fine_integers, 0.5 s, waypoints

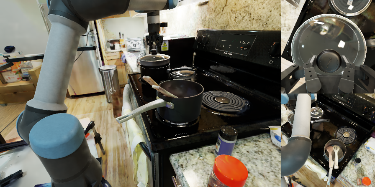R 432 585 257, 0 0 -100, 50 -87 0, 51. Camera 181 -315 404, 13 89 -44, 98 -18 -8
43176,58543,25673,-30335,-8066,-5,5119

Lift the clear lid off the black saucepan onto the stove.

43070,58372,23734,-30310,-8085,-19,1092
